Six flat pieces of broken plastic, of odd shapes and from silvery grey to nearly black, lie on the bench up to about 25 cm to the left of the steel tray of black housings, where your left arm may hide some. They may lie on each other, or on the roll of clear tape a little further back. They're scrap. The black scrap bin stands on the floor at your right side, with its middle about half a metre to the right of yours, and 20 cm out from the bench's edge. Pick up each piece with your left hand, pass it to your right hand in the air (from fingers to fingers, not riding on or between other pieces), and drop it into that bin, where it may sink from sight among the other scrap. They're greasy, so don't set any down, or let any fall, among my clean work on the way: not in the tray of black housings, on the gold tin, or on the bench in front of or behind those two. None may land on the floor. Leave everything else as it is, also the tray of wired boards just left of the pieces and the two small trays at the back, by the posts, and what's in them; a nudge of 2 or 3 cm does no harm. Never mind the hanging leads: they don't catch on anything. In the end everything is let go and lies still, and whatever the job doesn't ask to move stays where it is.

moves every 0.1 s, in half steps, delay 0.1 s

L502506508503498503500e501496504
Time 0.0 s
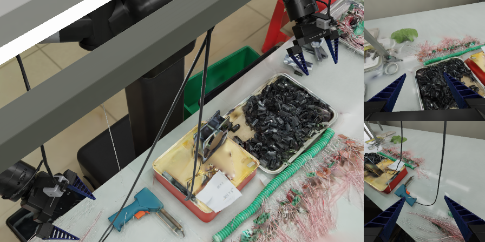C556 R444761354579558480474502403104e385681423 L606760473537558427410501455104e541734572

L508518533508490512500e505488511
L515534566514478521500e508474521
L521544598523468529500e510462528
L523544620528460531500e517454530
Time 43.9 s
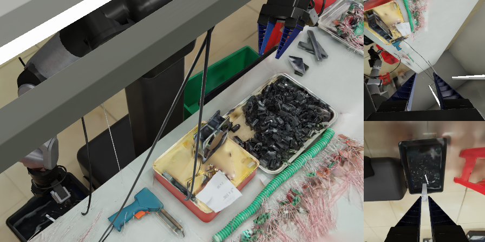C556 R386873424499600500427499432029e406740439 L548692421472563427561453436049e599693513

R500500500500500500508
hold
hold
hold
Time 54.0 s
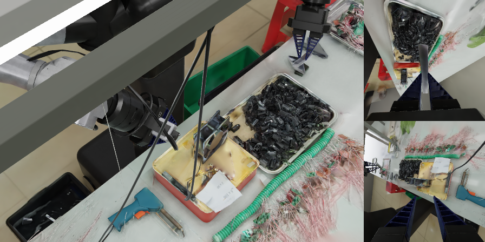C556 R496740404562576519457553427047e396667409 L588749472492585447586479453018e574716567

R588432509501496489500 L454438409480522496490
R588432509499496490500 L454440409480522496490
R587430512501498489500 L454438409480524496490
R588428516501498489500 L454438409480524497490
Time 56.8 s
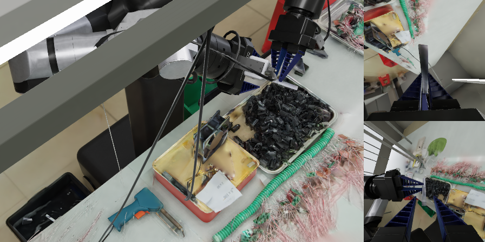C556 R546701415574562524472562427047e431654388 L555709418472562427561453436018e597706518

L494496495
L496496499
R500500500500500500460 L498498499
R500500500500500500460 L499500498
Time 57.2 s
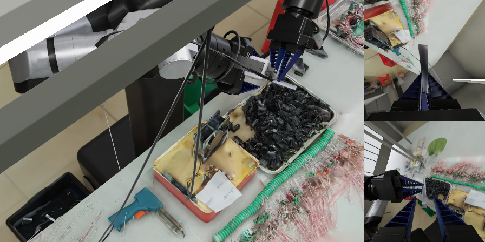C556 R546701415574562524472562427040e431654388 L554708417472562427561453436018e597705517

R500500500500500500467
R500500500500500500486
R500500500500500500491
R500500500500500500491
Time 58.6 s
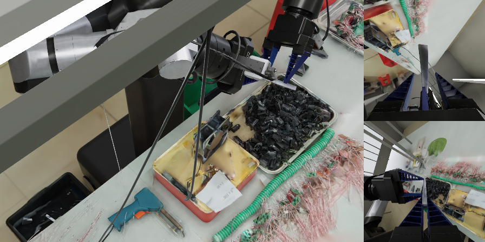C556 R546701415574562524472562427010e431654388 L554708417472562427561453436072e597705517

L500500500500500500509
hold
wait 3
L512474532
L525448562
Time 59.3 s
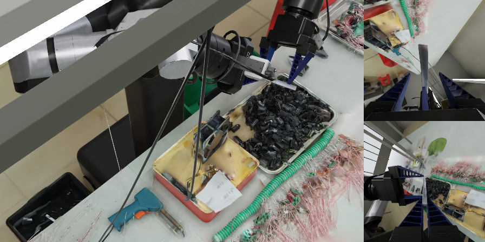C556 R546701415574562524472562427010e431654388 L554707418471563428560453436080e597705517

L520460540
L507488510
hold
hold
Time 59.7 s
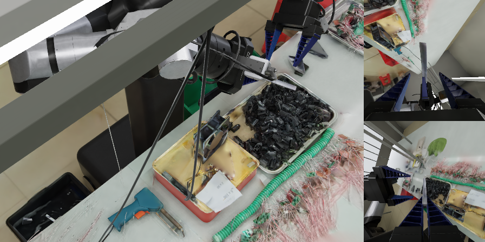C556 R546701415574562524472562427010e430654388 L557701425472562427561453436080e598702522

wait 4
R494508485501502504491e496502499
R474534447503510510491e482510501
R441570401506522519491e461520503
R399606369511530530491e444530508
R354632360516536539491e432536516
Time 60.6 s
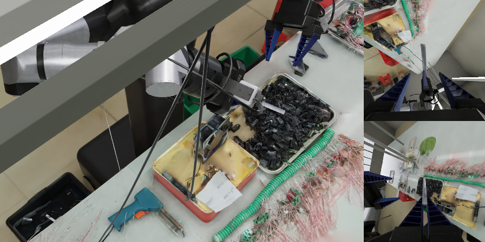C556 R537711401570569519458561433010e424657389 L557701425472562427561453436080e598702522

R311652375526538545491e423540527
R271662411534538544491e418542539
R242658462540540544491e413540553
R234644516548536542491e416540560
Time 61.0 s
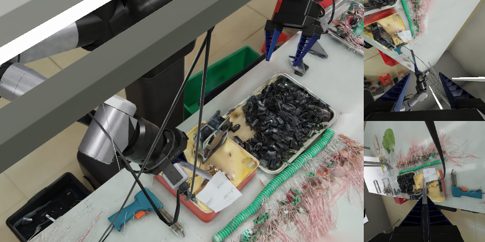C556 R495742378550585518425553460010e408665396 L557701425472562427561453436080e598702522

R251618569553532532491e428538565
R279588605554532526491e436530571
R314560626549528519491e448524570
R359538621543522512491e460518562
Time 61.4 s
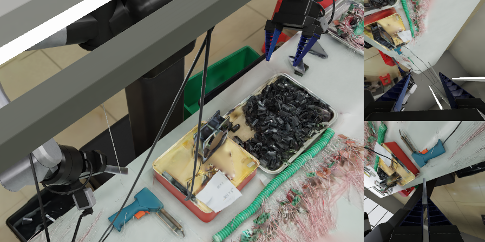C556 R441765397537583543409541501010e393673410 L557701425472562427561453436080e598702522

R402520600533518507491e474512545
R447508562518510503491e486506529
R480502525507504502491e495502512
R497500505
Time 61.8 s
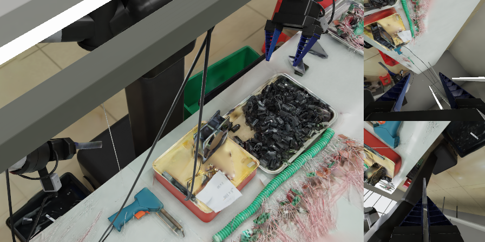C556 R427768411538577552408536514010e388675418 L557701425472562427561453436080e598702522

hold
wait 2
R494508495498500501491e498504501
R475528480490504503491e494512508
R449556461479508506491e489526518
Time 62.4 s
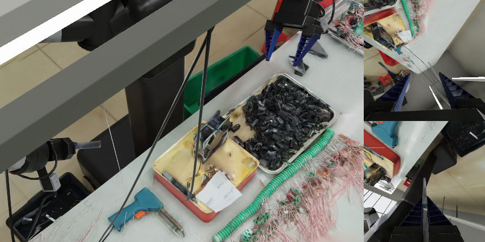C556 R426769410538577551408536514010e387676419 L557701425472562427561453436080e598702522

R423584450472512510491e483540528
R402606450470514513491e484558530
R385626463470512519491e487572533
R376646484473506523491e491586534
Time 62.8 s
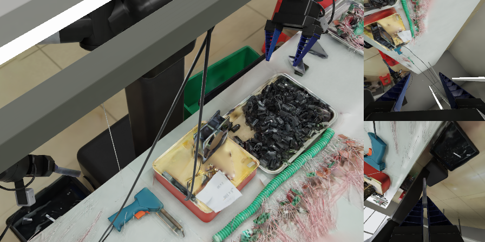C556 R408788401533589531406530514010e385686424 L557701425472562427561453436080e598702522

R379660513480500523491e502600529
R390670543487492525491e514610525
R410674570493480525491e527616519
R440672585500466523491e541618511
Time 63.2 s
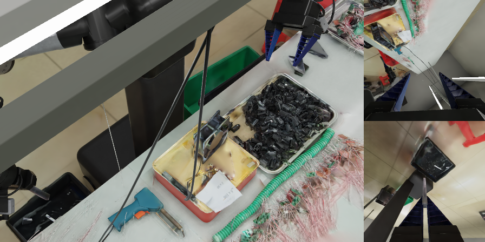C556 R382822406515597519401514506010e386706430 L557701425472562427561453436080e598702522

R465658587506456519491e555614502
R490642578508448514491e564606498
R505622565510442512491e572594495
R519600544507440508491e571578494
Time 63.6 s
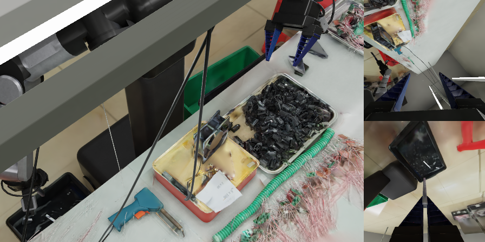C556 R375854423494597524404501472010e397729431 L557701425472562427561453436080e598702522

R528578523506440505491e565560493
R528558510505448503491e558546493
R525540499502460501491e546534493
R513522496502476499491e528518496
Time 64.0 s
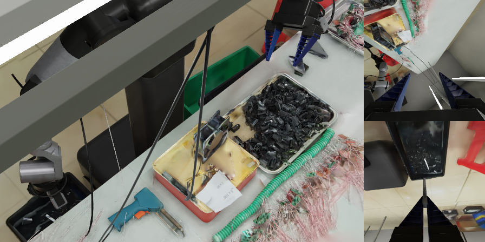C556 R380870428481596522423500436010e410741430 L557701425472562427561453436080e598702522

R505508496502492499491e513508496
hold
hold
hold
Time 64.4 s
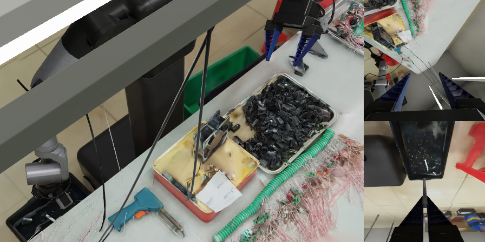C556 R381871428479595522427500431010e413743430 L557701425472562427561453436080e598702522

hold
R500500500500500500539
R500500500500500500539
R500500500500500500529
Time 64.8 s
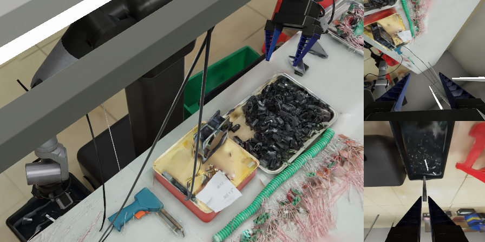C556 R381871428480595522427500431028e413743430 L557701425472562427561453436080e598702522

R500500500500500500509
hold
hold
hold
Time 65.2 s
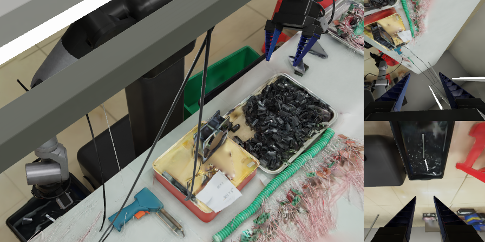C556 R381871428480595522427500431047e412742430 L557701425472562427561453436080e598702522

R505474496499498496500
R512448492500498494500
R515420495501496489500
R527404492500498485500
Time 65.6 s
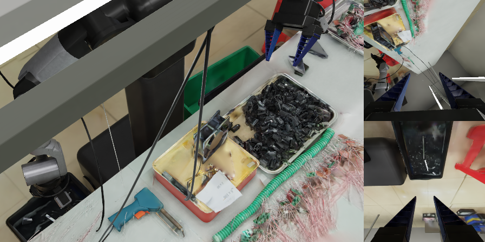C556 R383864426482596521427502431047e403734430 L557701425472562427561453436080e598702522

R524396491502498485500
R528398490502498485500
R526396488500498485500
R526396488500498485500
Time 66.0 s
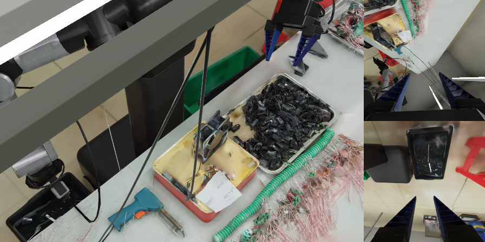C556 R387843423492597522429510430047e389713427 L557701425472562427561453436080e598702522

R530398487500498485500
R535400485499498484500
R549408483499498484500
R559416480501498483500
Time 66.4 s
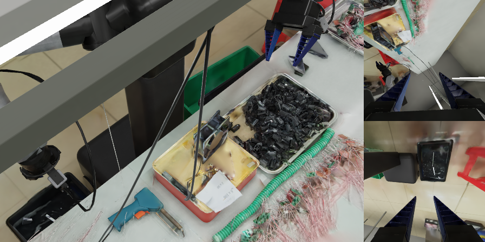C556 R395822420503598522431518430047e385691423 L557701425472562427561453436080e598702522

R573424478501498481500
R577430477499498482500
R581432476498496480500
R581434476501498481500
